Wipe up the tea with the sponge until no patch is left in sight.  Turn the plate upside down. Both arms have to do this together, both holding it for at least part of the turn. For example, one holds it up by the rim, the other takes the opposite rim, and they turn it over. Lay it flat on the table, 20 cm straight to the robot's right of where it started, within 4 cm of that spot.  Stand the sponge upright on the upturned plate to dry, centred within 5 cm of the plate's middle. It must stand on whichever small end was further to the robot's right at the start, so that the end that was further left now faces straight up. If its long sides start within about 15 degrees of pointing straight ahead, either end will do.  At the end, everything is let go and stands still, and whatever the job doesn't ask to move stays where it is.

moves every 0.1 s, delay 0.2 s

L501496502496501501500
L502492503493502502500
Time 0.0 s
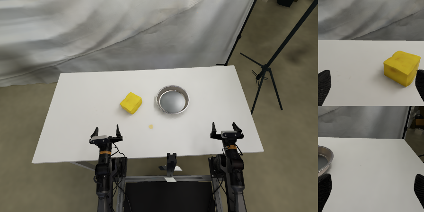C562 R582712341503524597600495498100 L425709336488517598599503512099

L504482510484504505500
L507476517477506507500
L510474529472509509500
L511477538469510510500
L514486547468511511500
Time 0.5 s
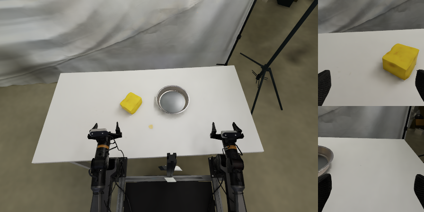C562 R582712341503524597600495498100 L426703340491534594599509506099

L516493553467511512500
L520505558467512512500
L521514561467512513500
L524528561468512513500
L526537560468513513500
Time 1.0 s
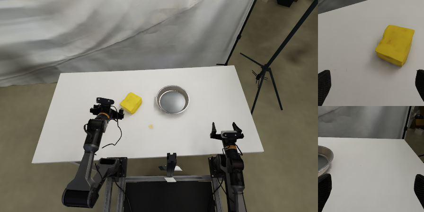C562 R582712341503524597600495498100 L431698361496572570597520485099

L527549555469513513500
L528555550470513513500
L527560540472512512500
L526562532474511511500
L520550520480508509500
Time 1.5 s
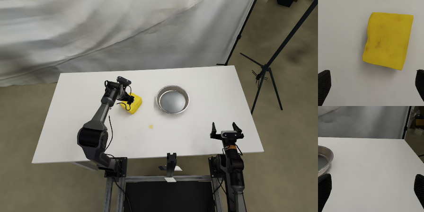C562 R582712341503524597600495498100 L442719388491596528588521457099

L514537512486506507500
L507519504492504504500
L503507501496502502500
L501501499
L501500499
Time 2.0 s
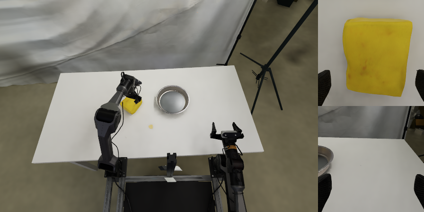C562 R582712341503524597600495498100 L447734395486598511583518446099

L501500498
L501501498
L501501498
hold
hold
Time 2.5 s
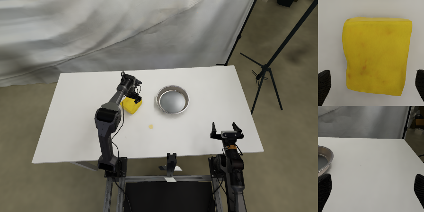C562 R582712341503524597600495498100 L447734394486598510582518446099

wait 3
L502504501500501500500
L503509501
L502515502
L501520501
L497522504
L494523506
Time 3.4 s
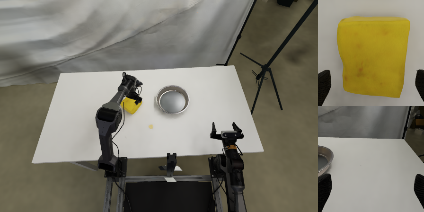C562 R582712341503524597600495498100 L447737394485598509582517445099

L494522506500501498500
L495522505499500496500
L497522503496500492500
L501523500493499488500
L503519499493499488500
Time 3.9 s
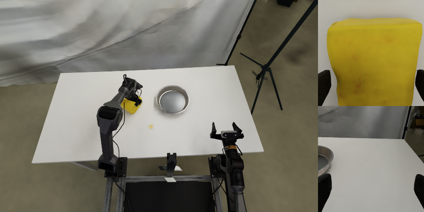C562 R582712341503524597600495498100 L446745395486599507581516443099

L504515499494499490500
L503509500497499494500
L502503501499499496500
hold
hold
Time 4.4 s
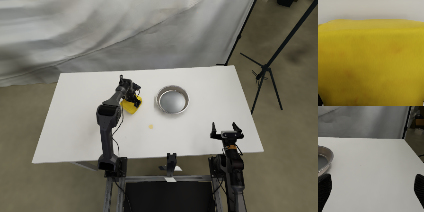C562 R582712341503524597600495498100 L446752395498600500582502442099

hold
hold
hold
hold
hold
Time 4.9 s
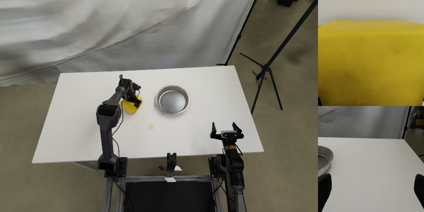C562 R582712341503524597600495498100 L447752395499600500582501443099

hold
hold
L500500500500500500460
L500500500500500500460
L501496498500500500460
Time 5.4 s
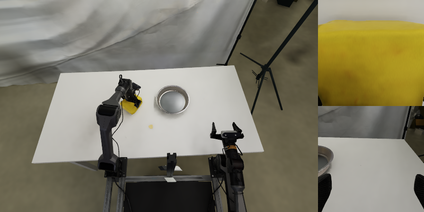C562 R582712341503524597600495498100 L447752395499600500582501443094

L503492496500500500460
L509486488500506500460
L513481480500512500490
L521482470500524501490
L527487464500534501490
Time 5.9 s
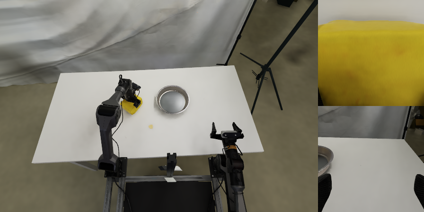C562 R582712341503524597600495498100 L448750393499600500580500440088

L530493461501541501490
L531497461501545500490
L531498462502547500490
L531498463502547500490
L531498463503547499490
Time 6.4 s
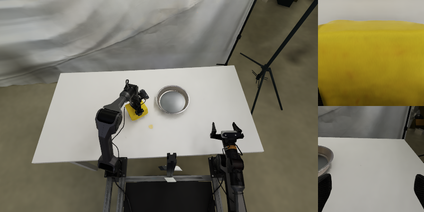C562 R582712341503524597600495498100 L458747379499600498544498410088

L530498463502547499490
L528500465502541499490
L526503468502534499490
L521508474502522499490
L518511479502513499490
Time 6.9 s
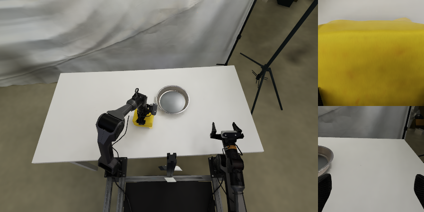C562 R582712341503524597600495498100 L471748363499600498478498402088

L517510483502506499490
L518508485502503499490
R499498502497500502460 L520504485
R497495503493499504460 L522502485
R493490511486498508460 L517502485
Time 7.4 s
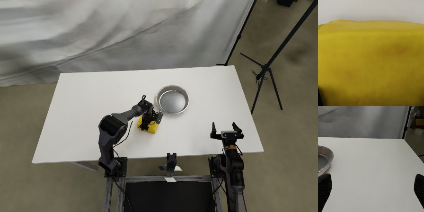C562 R582712341503524597600495498093 L478752357500600500467500406088

R489485517480497512468 L512502487
R485484528475497515481 L500501493
R483486535473497517494 L491502497
R480494543471497517500 L482499500
R477500548471496517500 L476496502
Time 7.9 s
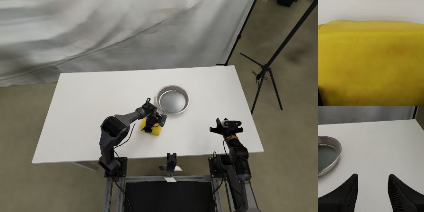C562 R579708347496547588600508500035 L483752354500600501467501406088

R475509553471497517500 L469490505
R472516556471497517500 L464486507
R470527557471497517500 L451485511500499501490
R468534557472497517500 L440487514
R467544553472497517500 L438495512499499502490
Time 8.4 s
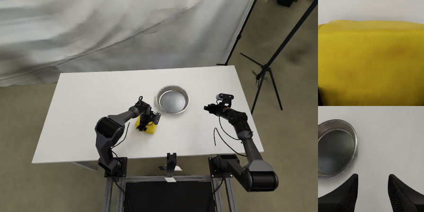C562 R568710367479577560596529497035 L472749357501600501468501405088

R466548550473497517500 L442501510
R468552542475497515500 L460507504
R469553536478497514500 L477510501
R475543524483498511500 L491509500
R481532516488498508500 L496508501
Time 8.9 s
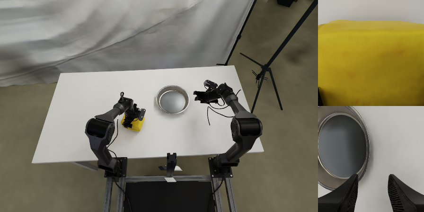C562 R554733389459588523587545482035 L450749360500600498471499404088

R489516507493498505500 L497506500
R493505503497498503500 L497505499
R496500501 L498503498
R497499500 L498503498
R498499500 L497503498
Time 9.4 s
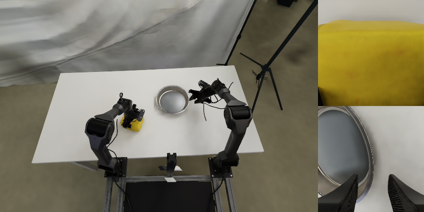C562 R550741393454588513585548478035 L450750361501600500470500405088

R498500500 L497503498
R498500500 L498503498
L499501499
hold
hold
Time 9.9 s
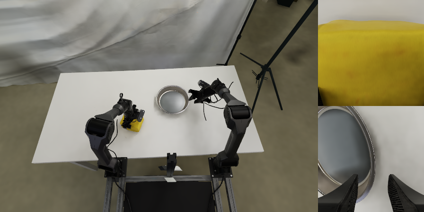C562 R549741393453587512585549479035 L450751360500600499470499405088

hold
R497504501 L500500500500499500514
R494508502 L500500500500499500512
R489517504 L500500500500499500510
R486524506
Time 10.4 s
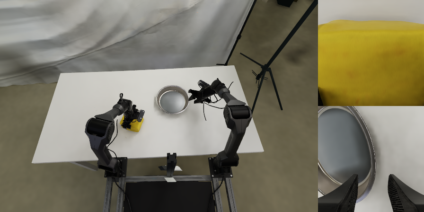C562 R549742393452587512585549479035 L450751360500600499470499405093

R486528508
R486529507
R490523505
R494518503
R498511502
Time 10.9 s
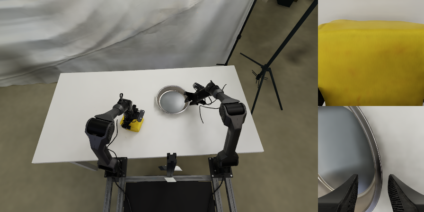C562 R542751395452587511584549479035 L450751360500600499470499405098

R501506501
R502504500
R502503500
R502503500
R502503500
R502503500
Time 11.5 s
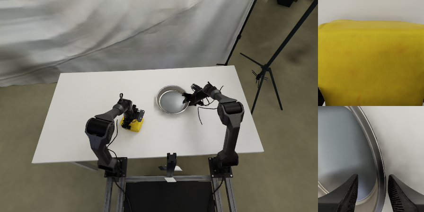C562 R541753395452587511584549480035 L450751360500600499470499405098

R501502499
hold
hold
hold
hold
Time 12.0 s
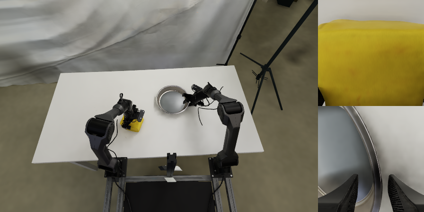C562 R541754395453587512585549479035 L450751360500600499470499405098

R500499501500500500465 L500494500
R500498501500500500465 L500487500
R500498501500500500480 L501473500500499499500
R500499501500500500495 L502460501501497499500
R499489501501500500495 L505458499500488496500
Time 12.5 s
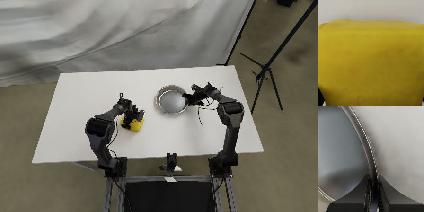C562 R541754395453587512585549479006 L450750360500600499470499405098

R499480501501500501495 L507462498499480493500
R498463503504497499495 L511472496497470490500
R497449505508493497495 L515479496496463487500
R494442511516486494495 L517482497495460486500
R491443516522481492495 L518483498494458485500
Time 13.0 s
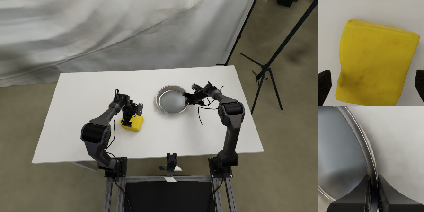C562 R542751395453588512585548479006 L452738360506600499493500400098

R488449518527476489495 L519482499493458485500
R486454519530473487495 L519482500492458485500
R485454520532472486495 L519481501490459484500
R484453524534472486495 L519481502489460484500
R484450524534473485495 L518480503487460484500
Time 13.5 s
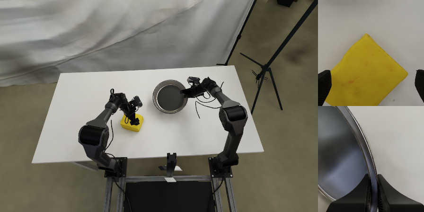C562 R537735399458588523590538519006 L458734360524597500548488413098

R483449524535473485495 L518479504486460484500
R482448522534474484495 L518478505485461484500
R481447521535474484495 L518477506485462483500
R479446519534475483495 L518477507484463483500
R478445518535475483495 L517476508483463483500
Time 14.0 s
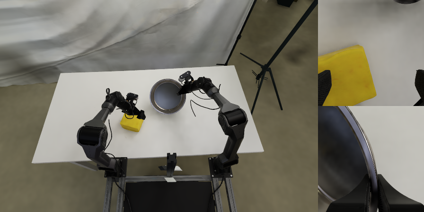C562 R529721405461581543574500567006 L464729362543590502583461461098

R476445516534475483495 L516476509481464483500
R475444515535475483495 L515476510480464482500
R474444514535476482495 L514476511480465482500
R473443512535477482495 L514476512479466481500
R474445511534478482495 L513477513477468481500
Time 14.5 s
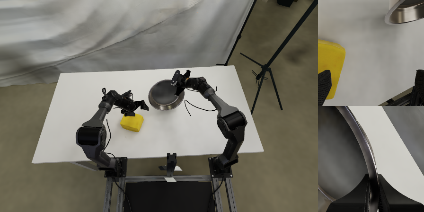C562 R519710408459572556542460581006 L468723365558581507580442513098

R474446509533479483495 L512478514476468480500
R479452507528484488495 L510479515475469480500
R484457506523489492495 L509479516474470480500
R491464505516495498496 L508479517474471479460
R496468505511498501496 L507479518473472478460
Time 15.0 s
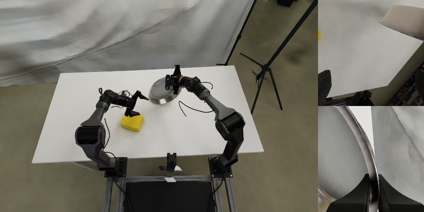C562 R509700410455560566504428569006 L472717371571569515546438564098

R499470505508500503496 L505479519473473478460
R500471504508501503496 L503479519472474477464
R500472504507501504496 L501479521472475477477
R500473504506501504495 L500479522472476476491
R499476504506501504495 L499479522473477476500
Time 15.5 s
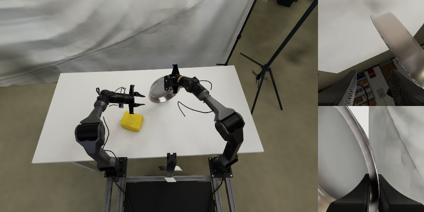C562 R508698410454558567498423564006 L473712378581554523498462593034

R500483503504501503495 L498480521474479477500
R500492502 L498483516480484481500
L499486512486489485500
L500489507493495490500
R501502500 L502491503497498494500
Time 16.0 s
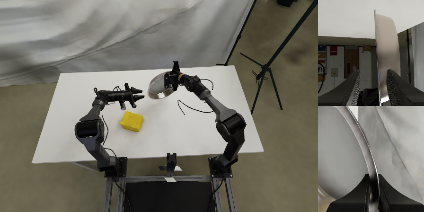C562 R507691411452552571501420560006 L471707387585540534461502592030

R501502500 L502492501500500496500
R501502500 L502492500501501497500
L502492500501501497500
L502492500501501497500
L502493501
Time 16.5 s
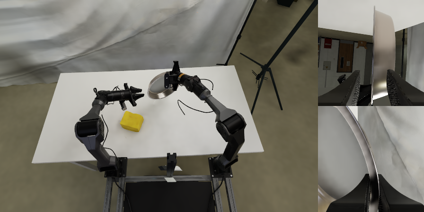C562 R507691411452552571502420560006 L471707387585538535459507591030

L501495501
L500498500
hold
hold
hold
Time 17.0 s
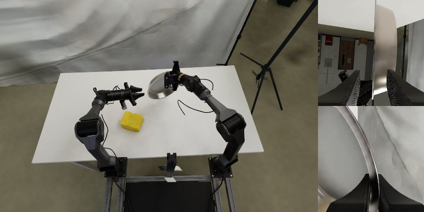C562 R507691411452552571502420560006 L471705387587536535460507591030

hold
L504502502
L508504504501500501500
L515507508502500501494
L521509511503500502494
L523509512503500502500
L521509511
L516507509
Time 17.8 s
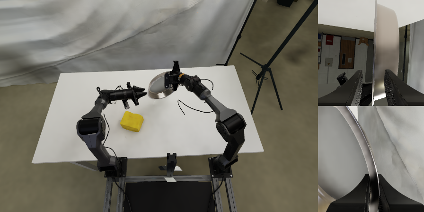C562 R507691411453552571502420560006 L476707390587536535461506592024

L511505507
L506503505
L503501503
L502501502
L502501502
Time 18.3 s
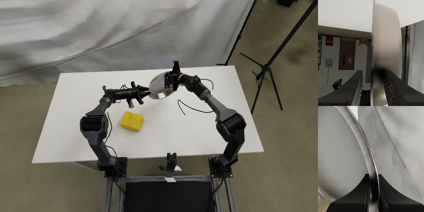C562 R508691411453552571501420560006 L480709392587536535461506592024

L502501502
L502501502
L502501501
hold
hold
hold
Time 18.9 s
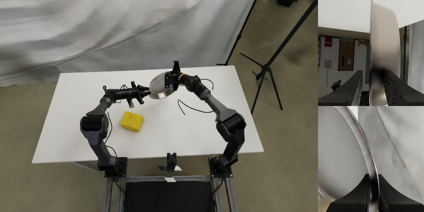C562 R508691411453552571501420560006 L480709393586536536460505592024

hold
L501500499500501500476
L500500499500500500476
R498499500 L501499499500501499489
R495499498
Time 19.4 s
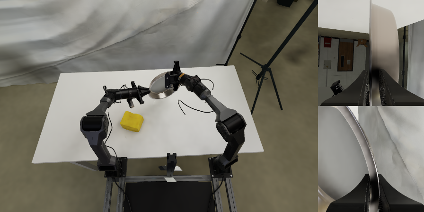C562 R509691412454553571501420560006 L481709393586537536460504591007

R495499498
R496499498
R494499502502500502495 L495498504502501501498
R492499506503500503495 L491497508503501502498
R488497514506501506495 L484495519506502505498
R486498521507502507495 L480495528507502507498
R481497528510503510495 L474492537510503510498
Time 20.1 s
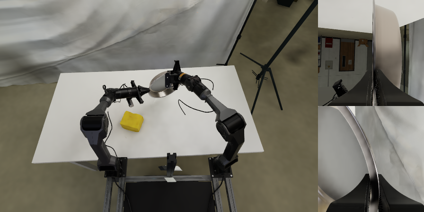C562 R508691413453550573503418558006 L479709394586537536461502592002

R478496532512503513495 L470489542512503512498
R475495532514502515495 L466487542514502514498
R474495531515502516495 L465486540515502516498
R473495527515500517495 L465485534515500516498
R474496524515499518495 L467484530515499517498
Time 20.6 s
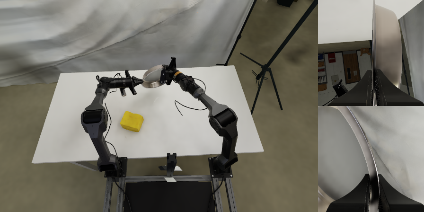C562 R500690425450531581518412545006 L468706410581544538466482592002

R475496519515498518495 L469484522515498517498
R476496515515497518495 L471483517515497517498
R477496510515496518495 L473483510515496518498
R478494507516495519495 L475482505515494518498
R480492502516494519495 L479480498516493518498
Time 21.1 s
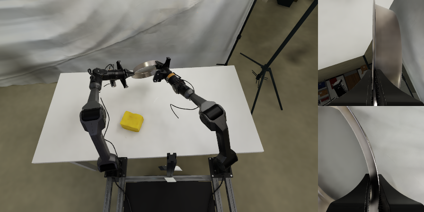C562 R489691433445504583538412530006 L454702420569554548472460587002

R482492499516493518495 L482481493515493517498
R486494496513493515495 L487485489513494515498
R490495495511493513495 L492488488511495513498
R494494495509495510495 L497490489508496510498
R497493496507496508495 L499491491506497508498
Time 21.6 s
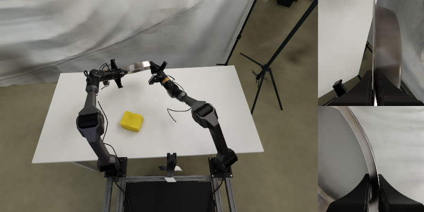C562 R481692433441478578556419520006 L445697418552559562476440577002

R499493498505498505495 L501492494505499505498
R500492499504499503495 L503493496503500503498
R501492500503499502495 L503494497502500502498
R502492500503499502495 L504495497
R502492499503499502495 L504495497
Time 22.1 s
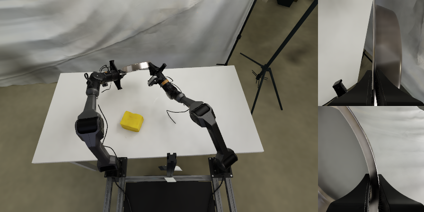C562 R479693432440470574561422518006 L443696416545560566478435573002

R502492499503499502495 L504495497
R502494500 L504496497
R501496500 L503498498
L502501498
L501502499
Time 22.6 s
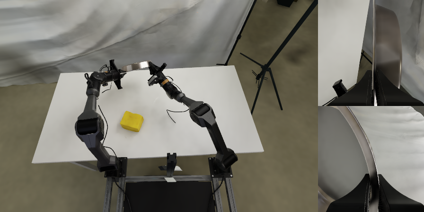C562 R479691432440468573562423517006 L444694416544559568479433571002

L501502499
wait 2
R500500500500500500529 L501500499
R500502500499501499529 L501499500
R503507497497501497521
R507518496493502492500 L494493505503498499498
R515526487488502489500 L493493506503498500498
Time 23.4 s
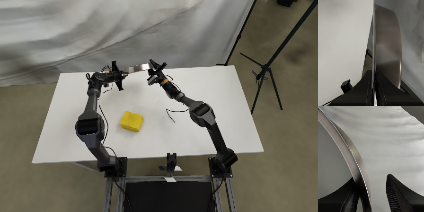C562 R479688431440464571564425516032 L446696414546561565481436574002

R522532480484503486500 L491493507504497500498
R534525478481504486500 L491492507503496499498
R545516481480506488500 L491493507503496499498
R560499486481509493500 L497497509503496500498
R572485490482512497500 L502501510503496502498
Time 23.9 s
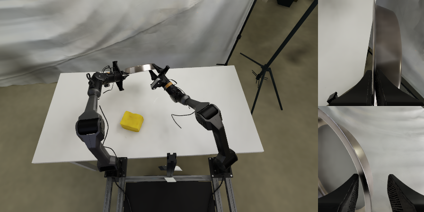C562 R486689420437481575557423528034 L448695414547560564482435574002

R578484489482513500540 L519509511504498504498
R578490484480514501540 L534516511504500506498
R578499477479514502540 L553524510505502508498
R577504472478514502532 L563529510506502509498
R576511466478514503520 L569529506508503510498
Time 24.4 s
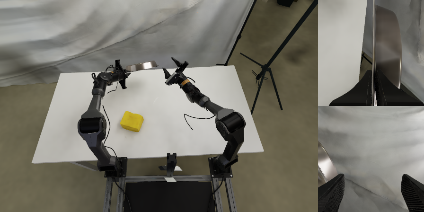C562 R513671413449489585566431531080 L454699419541559570485429569002

R574516461478514504507 L571528503509504510498
R572523455478515505500 L571525497511505509498
R569528451478515506500 L571523494512505508498
R565536446478515507500 L571521488513506507498
R562541443478515508500 L571520484514507506498
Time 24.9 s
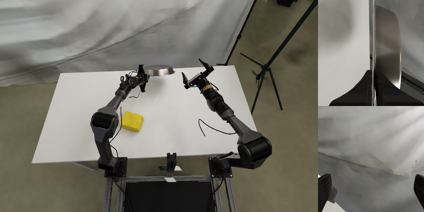C562 R539664399462499593577444531099 L480710421539557572498422562002

R557549440478515509500 L570519478515509505498
R553555439478515509500 L569518474515509504498
R546562438479515510500 L567516469515510503498
R542568438479515511500 L566515465515511502498
R537574439479515512500 L563514461514512501498
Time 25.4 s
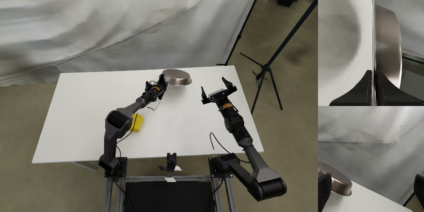C562 R565671372481512598591465522099 L512723413544548576513413547002

R533579441479515513500 L562514457514513500498
R527582446480515513500 L559514453514513499498
R522582450481514513500 L556513451513513499498
R515573463483511510500 L547513455512512498498
R510561473485508507500 L539512460510511497498
